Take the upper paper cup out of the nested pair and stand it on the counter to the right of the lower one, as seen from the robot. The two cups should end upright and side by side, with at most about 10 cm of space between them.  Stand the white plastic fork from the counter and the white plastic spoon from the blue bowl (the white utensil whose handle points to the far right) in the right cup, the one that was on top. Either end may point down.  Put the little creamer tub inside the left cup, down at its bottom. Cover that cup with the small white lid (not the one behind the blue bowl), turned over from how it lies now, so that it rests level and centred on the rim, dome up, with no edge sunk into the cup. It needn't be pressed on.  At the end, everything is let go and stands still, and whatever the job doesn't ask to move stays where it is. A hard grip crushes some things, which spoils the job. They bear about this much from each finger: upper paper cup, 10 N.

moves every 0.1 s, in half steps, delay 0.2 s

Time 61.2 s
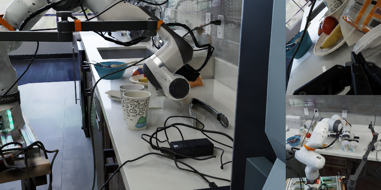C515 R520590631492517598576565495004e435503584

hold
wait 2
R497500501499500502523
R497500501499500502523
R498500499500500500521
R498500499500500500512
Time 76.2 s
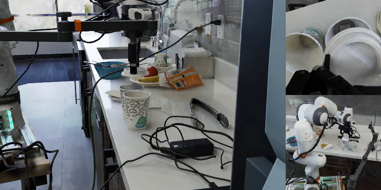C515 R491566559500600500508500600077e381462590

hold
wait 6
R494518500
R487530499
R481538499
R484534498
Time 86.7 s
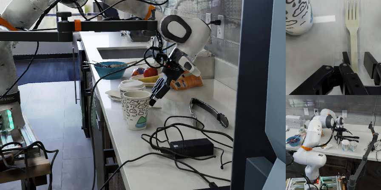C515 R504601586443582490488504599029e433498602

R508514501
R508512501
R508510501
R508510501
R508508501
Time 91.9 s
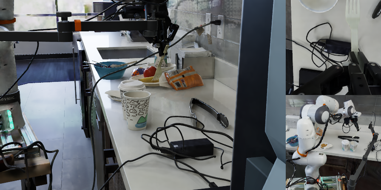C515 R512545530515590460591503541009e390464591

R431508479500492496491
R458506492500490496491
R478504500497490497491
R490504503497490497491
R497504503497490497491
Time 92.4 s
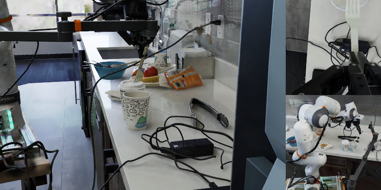C515 R498546523516591461592501539009e377461586

R499504502496492498491
R499502502496492498491
R497502501496492498491
R497500501498494499491
hold
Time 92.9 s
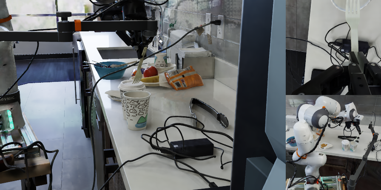C515 R498546523517590461591501541009e376461586

hold
hold
hold
hold
hold
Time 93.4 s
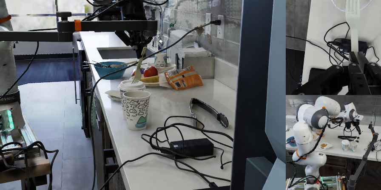C515 R497546524519590461590500543009e374461585

R498530504496500498491
R496560509491500496491
R494558509493502495491
R493570512493504495491
R495576511491504494491
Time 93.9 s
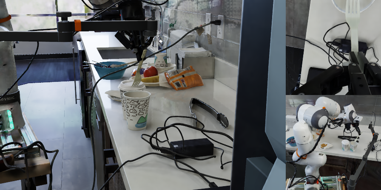C515 R497550524520589459589501545009e374461585

R498582510491506494491
R499582508493506495491
R500562504497506497491
R503552499497506497491
R505542498497506497491
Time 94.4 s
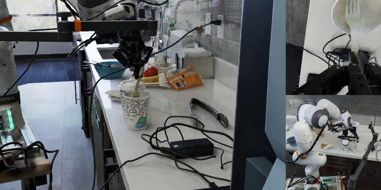C515 R495563527522587455589501545009e377461586

R505540498497506497491
R505536498498506499491
R506528496
R507524494
R507522494
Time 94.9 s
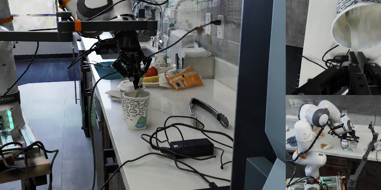C515 R495571528522586454589501545009e380462587

R505524493499504497491
R505524493499504497491
R505524493499506497491
R505518493499506497491
R505512493499506497491
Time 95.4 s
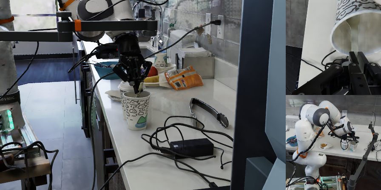C515 R495574528523586454589501545009e383462587

R505508493
R505504493
R505504493
R505504493
R505504493
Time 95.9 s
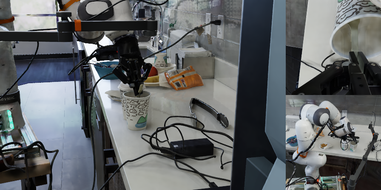C515 R495576528523586454589500545009e384463587

R505502493
R506500496
R506498496
R506496496
R503498497
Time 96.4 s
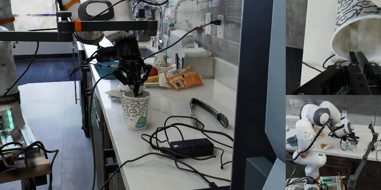C515 R495577527522586454590500543009e385463587

hold
hold
hold
hold
R500498500499500502517
R500500500499500502517
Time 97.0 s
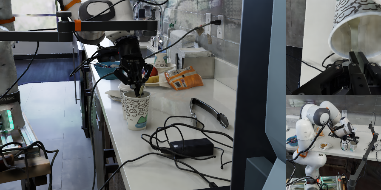C515 R496576527523586453590500543009e385463587

R500500500499500502517
R498500499499500502508
hold
hold
hold
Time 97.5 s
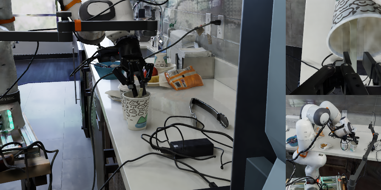C515 R496576527522585453590500543026e385463587

hold
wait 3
R494474510
R489448521
R484422550503494503500
R477406573508486507500
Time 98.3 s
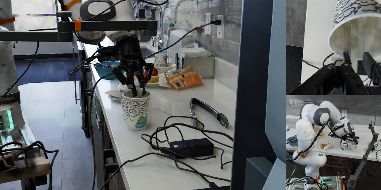C515 R496576527522585453590501543026e385463587

R473416621517472518500
R469434658527458528500
R467452683533450535500
R468464690535446540500
R471468689534444540500
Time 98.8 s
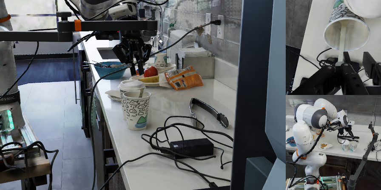C515 R493561543518589459584508554026e373461587

R476470687534444540500
R481476686531450536500
R483480685530454534500
R488490685527458530500
R493498683523462529500
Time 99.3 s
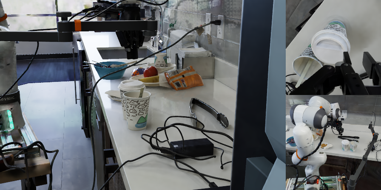C515 R488555578504598480558514580026e370460587

R497506682520468525500
R502512682517474522500
R504520683514480519500
R504524681513484516500
R504526681512486513500
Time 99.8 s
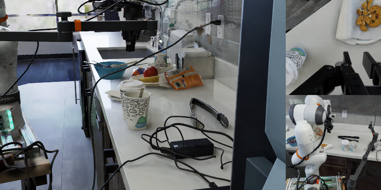C515 R485554613492599491537512592026e376461594

R507526680510488513500
R506526682510492513500
R508526682510492513500
R508526682510494513500
R510526683510494513500
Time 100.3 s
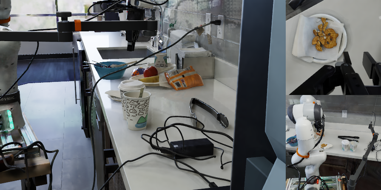C515 R484559646485599495525509597026e386464605

R509526685508494512500
R511526686508494512500
R511526686508494512500
R513526686508494512500
R513534669510494513500
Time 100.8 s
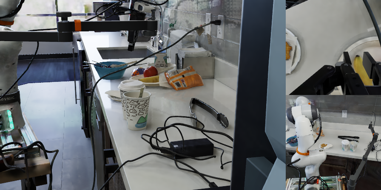C515 R483564680479598497516506598026e397471619

R514542657510492513500
R516546632508494512500
R517548613508494512500
R514540592507496509500
R512532576507496509500
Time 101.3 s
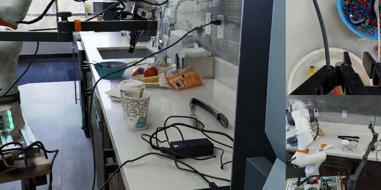C515 R482571707473596499508503600026e408484633

R511516554506500507500
R509506536507500505500
R507498525506502502500
R505494519506502502500
R502494516506502502500
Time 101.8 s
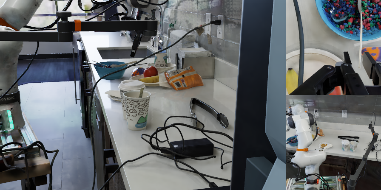C515 R484577716470595499505503600026e414494640

R500496515505504504500
R500500511
R502502505
R504502502
hold
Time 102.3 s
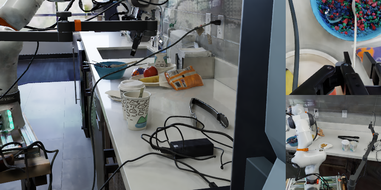C515 R484576718469595501505500600026e414495640

hold
hold
hold
hold
hold
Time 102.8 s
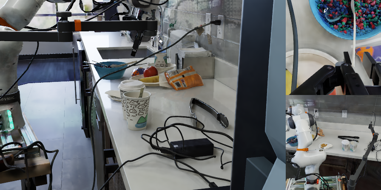C515 R484576718469595502506500600026e415496640

R497518503500504500500
R493532506500508500500
R493536506501508498500
R495540507501508498500
R495538507502506496500
R497534507502506496500
R498530506502506496500
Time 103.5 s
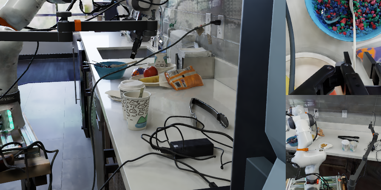C515 R484580719467595502510501599026e415496641

R498528504502504496500
R498528504
R498528504
R498526504
R498520504
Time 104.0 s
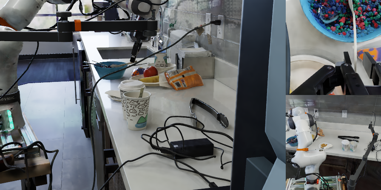C515 R483584719467594503512501599026e415497641

R499514502
R501510503
R501508503
R501508503
R501508503
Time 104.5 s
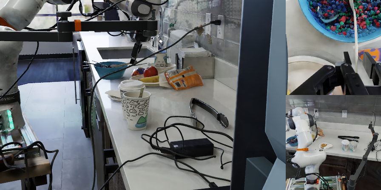C515 R483586719467594503513502599026e415497642

R497506501
R496502500
R494496498
R495492496
R497492497
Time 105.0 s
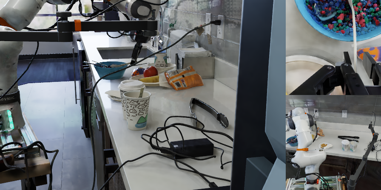C515 R484588720469595504513501599026e415497642

R499494497
hold
hold
hold
hold
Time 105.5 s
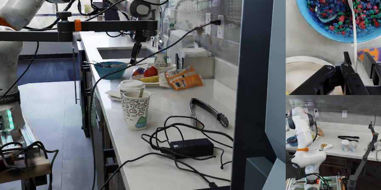C515 R483587720469595504513500599026e414496641

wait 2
R502502501500500500474
R502502501500500500474
R502502501500500500477
R502502501500500500486
R502502501500500500495
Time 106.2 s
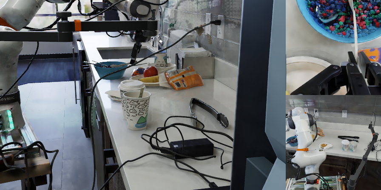C515 R483587720469595504513500599009e414496641

hold
hold
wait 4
R502470501
R502440501
R502404496
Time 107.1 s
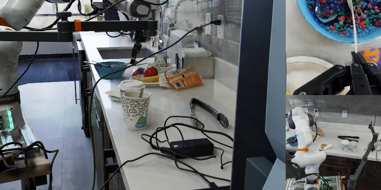C515 R483587720469595504513500599004e414496641

R497374486498500499496
R504382432497500490496
R511400382495500481497
R513430330492500473497
R509452303491498468497
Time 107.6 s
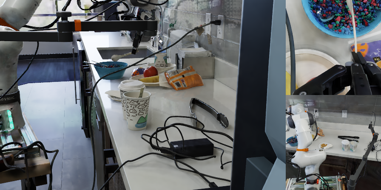C515 R486572718473596506513498599003e412491638

R498464292492496467497
R490468291492496467497
R485470293493496465497
R485468298495494465497
R483468301495494465497
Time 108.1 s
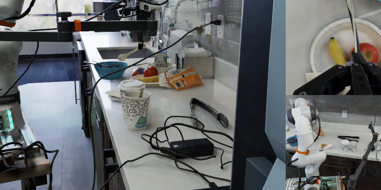C515 R495563686493600502513499599003e399473622

R486466305496494468497
R489462308495494470497
R492460311495494470497
R495458315494494472497
R496456319496494473497
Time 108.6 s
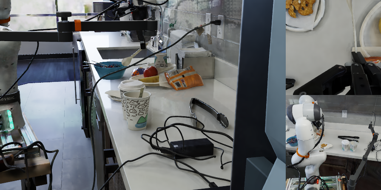C515 R498557649513599499513499599003e383463603

R497454322495494476497
R500452323496494479497
R501450326496494479497
R505448327494494478497
R507448328493494480497
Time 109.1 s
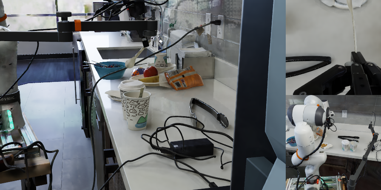C515 R502550614527596499512498599003e370460590

R509448329493494480497
R511450330492494482497
R513450330492494482497
R516448332492494482497
R521444336494494483497
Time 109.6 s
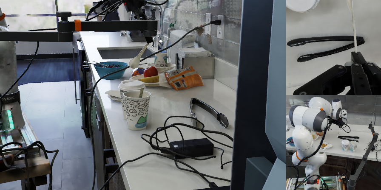C515 R505542579538592498511498599003e363461583

R522458349496494483497
R522474360495496485497
R519510393494496487497
R519538421495496491497
R517550453495496496497
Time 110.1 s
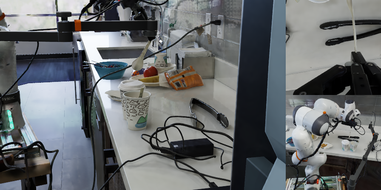C515 R506536547548588497510498600003e362462579

R516550472495496496497
R513532488494496498497
R512514498496496498497
R510500506
R510494508
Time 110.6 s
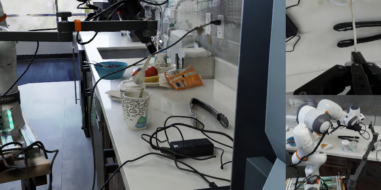C515 R507544537550586496510499600003e367462579

R508492507
R509492506
R507492505
R505494504
R504494502
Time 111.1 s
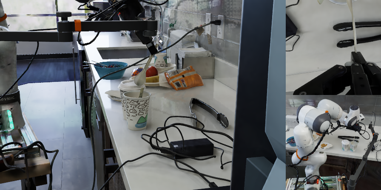C515 R508545537550586496509500600003e368462579

R502496501
R500496500
hold
hold
hold
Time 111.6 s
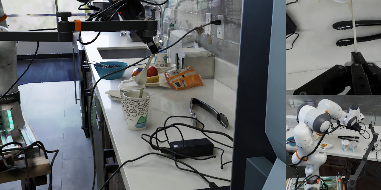C515 R508544538551586496508500600003e368462579

hold
R491528501500500494497
R484556502499500487497
R480568503499500487497
R472586506499500487497
R473586508500500485497
R477572510501498487497
R481566510499498491497
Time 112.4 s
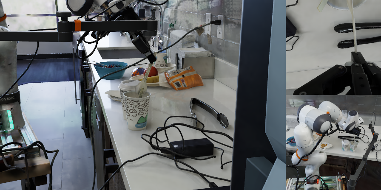C515 R506553537556582495508501600003e368462578

R485556509500498494497
R488548508500500494497
R491542507
R491530505
R494526504
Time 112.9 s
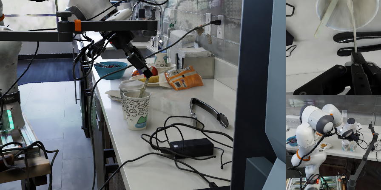C515 R504564538560580495508500600003e370463575

R494522504
R497522503
R496524505500498496497
R496524505
R496522505
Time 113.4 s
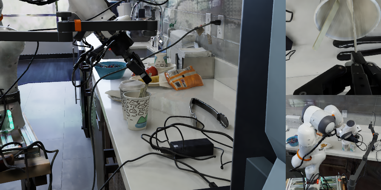C515 R503568538561579495508500600003e372463574

R495516507
R498508506
R498504506
R498502506
R498502506
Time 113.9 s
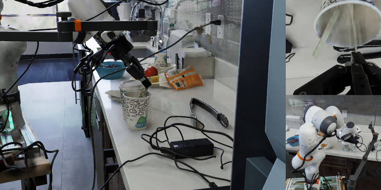C515 R503571538561579495508501600003e374464572

R498502506
R498502506
R498502504
hold
hold
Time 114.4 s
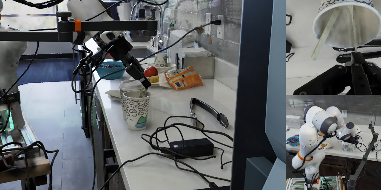C515 R503572538562579495508500600003e373464571

hold
hold
hold
hold
R499500497499502502521
R499500497499502502521
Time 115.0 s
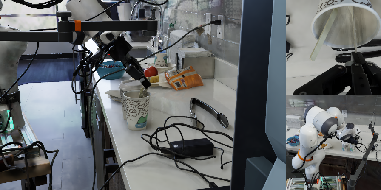C515 R503572539562578496507500600003e373464570

R499500497499502502520
R499500497497502501510
hold
hold
hold
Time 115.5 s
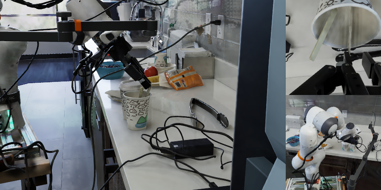C515 R503572539562578496508500600024e373464570

hold
hold
hold
hold
hold
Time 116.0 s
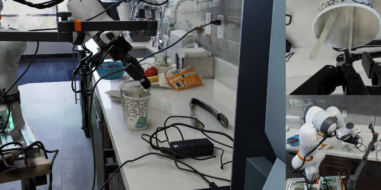C515 R503572538562578494508501600024e373464571

R488478502
R486474503
R473454504
R463446511503496508500
R465454512504496510500
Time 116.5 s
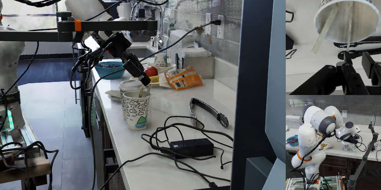C515 R502568538563577493510501600024e371463573

R459438516505496515500
R463438526504496527500
R469434535506496539500
R477438536505496547500
R485446533503498551500
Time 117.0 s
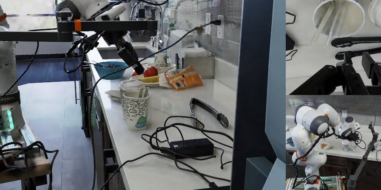C515 R497561541557582494509500600024e363461579

R489454528501500552500
R492458525500500554500
R495474507496502542500
R501486492493502527500
R500496483493502517500
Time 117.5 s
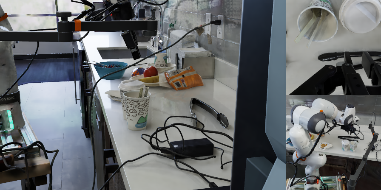C515 R494550551530595501507497600024e363461584

R495500481494502510500
R492496484494500509500
R489492485495500507500
R493492486498500506500
R496494490
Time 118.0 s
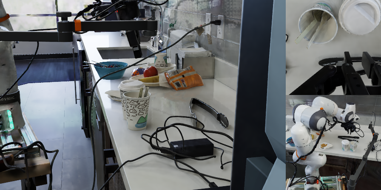C515 R495550551523597499508499600024e368461586

R498498495
hold
hold
R501504503
hold
